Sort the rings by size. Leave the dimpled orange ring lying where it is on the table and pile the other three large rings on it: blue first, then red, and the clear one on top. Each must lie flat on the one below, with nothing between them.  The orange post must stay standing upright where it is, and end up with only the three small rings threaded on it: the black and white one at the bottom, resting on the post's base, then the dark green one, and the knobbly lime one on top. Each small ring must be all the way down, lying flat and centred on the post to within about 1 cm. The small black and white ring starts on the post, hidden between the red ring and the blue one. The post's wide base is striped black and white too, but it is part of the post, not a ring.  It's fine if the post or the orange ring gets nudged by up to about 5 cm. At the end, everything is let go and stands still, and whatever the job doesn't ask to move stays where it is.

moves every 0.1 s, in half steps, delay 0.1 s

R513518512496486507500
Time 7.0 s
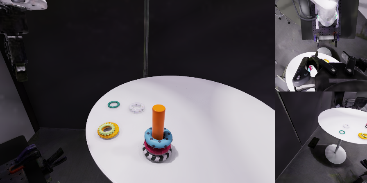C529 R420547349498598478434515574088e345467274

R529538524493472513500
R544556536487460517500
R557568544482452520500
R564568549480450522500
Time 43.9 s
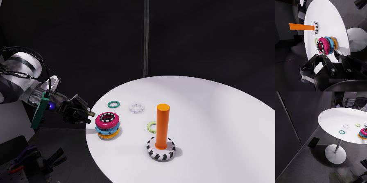C529 R450602382585553501447585498038e393458335

R503452503460496504500
R514462503450496508500
R518468509448494511500
R523474514447494515540
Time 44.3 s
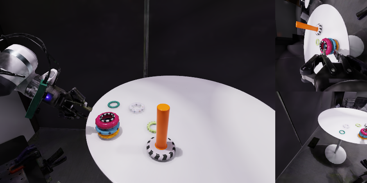C529 R450596381583554491445581479038e390456331

R527478517446494517540
R529480516446494519540
R531484514447494521539
R534488513446494523531
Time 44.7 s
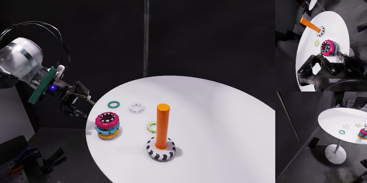C529 R452593382580557481441568456066e390456331

R534494513448494526523
R535498515449494528514
R535500515449494530505
R535502515450494533500
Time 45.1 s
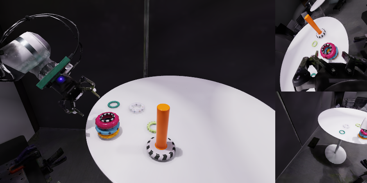C529 R456591382575559470438548439088e391457332

R535504517452492535500
R535506517454492536500
R537506516455492538500
R536510513459492537500
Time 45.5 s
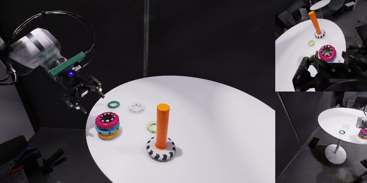C529 R459590382568561459436523427088e394458334

R538516514463492538500
R538528506474496528500
R539538502485500519500
R531534502491502510500
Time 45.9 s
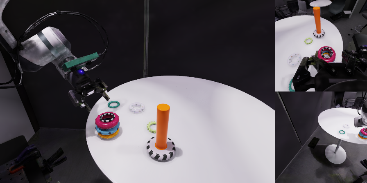C529 R463592382562563453437504422088e398460337

R526536503496502507500
R527534507499500506500
R529532509
R530530512
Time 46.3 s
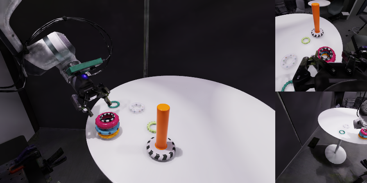C529 R465596379561562450437500423088e400462340

R528530513
R527530515505500505500
R525530515505500503500
R525530517505500503500
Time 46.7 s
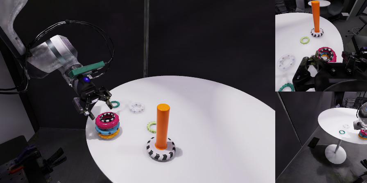C529 R466598378560562450437499422088e402463341

R523528516505502503500
R522524518505502503500
R520518520506502501500
R519516521508500502500
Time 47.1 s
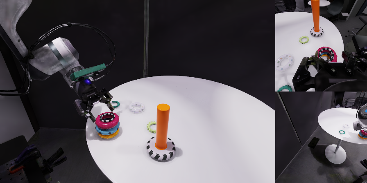C529 R467600377560562449437498423088e403464342

R519514521508500502500
R517514521506500501500
R517512515
R512510511
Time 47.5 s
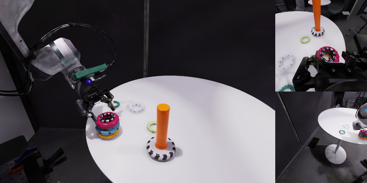C529 R468601379560563451437500423088e404464343

R505506505
hold
hold
R498496500
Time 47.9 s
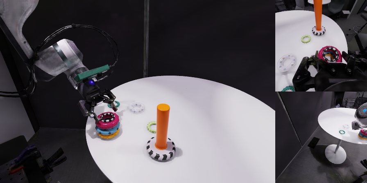C529 R469602380559564451436500423088e405465344

R498496500
R498496500
R498496500
R498496500
R498496500
R498496500
R498496500
R498496500500500500460
R498496500502500500460
R498496500502500500460
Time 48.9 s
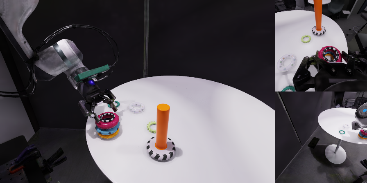C529 R469602380559564451436500423077e405465344

R498498500502500500460
R499482496500500502460
R502468492500500502460
R523440481500500502460
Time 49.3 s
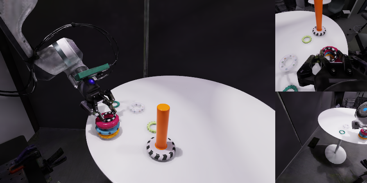C529 R470600381560564452437501423060e404464342

R543416468497500503460
R569400450
R584392437
R593394429
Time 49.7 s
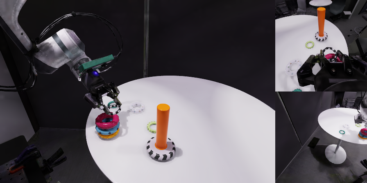C529 R479588378561563452437502422060e401460335

R595400429
R598410432
R603418438
R599436445
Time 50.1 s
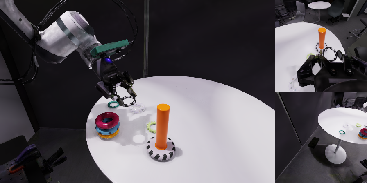C529 R494573368559564451436501423060e399457327

R597452453
R587466460
R567480474
R559492480
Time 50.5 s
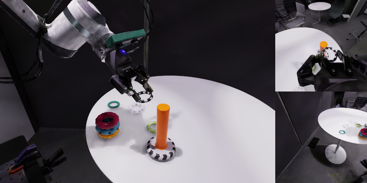C529 R507566360559564451436501423060e399456323

R553502485
R552508484
R551512486
R546514489
